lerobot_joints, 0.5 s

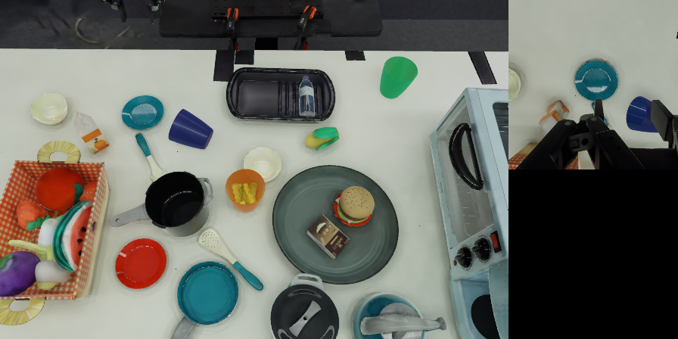R joints -9 -11 -27 -147 -8 144 -30, 376 -273 236, 8 -6 -99, -2 100 -6, 51. Camera 972 -54 749, -45 0 -89, 1 100 0
{"j1.pos": -9.2, "j2.pos": -11.4, "j3.pos": -27.2, "j4.pos": -146.9, "j5.pos": -8.4, "j6.pos": 143.5, "j7.pos": -30.4, "grip.pos": 58}

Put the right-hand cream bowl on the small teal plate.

{"j1.pos": -10.5, "j2.pos": 7.4, "j3.pos": -29.4, "j4.pos": -138.6, "j5.pos": -4.1, "j6.pos": 155.4, "j7.pos": -40.1, "grip.pos": 50}
